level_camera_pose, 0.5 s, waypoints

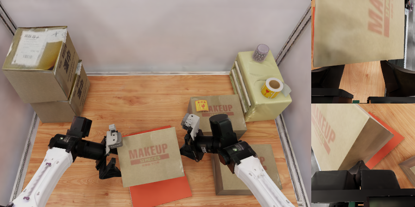R 84 842 282, -81 54 23, 46 32 83, 0. L -134 865 246, 85 53 -2, 16 -29 -94, 87. Camera 1027, -1 87 49, 100 1 0
R521711320419554523546532583000 L466716311585553498516471406087

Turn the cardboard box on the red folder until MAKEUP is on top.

R516712317415548522540530587000 L471713319593528475497439421088
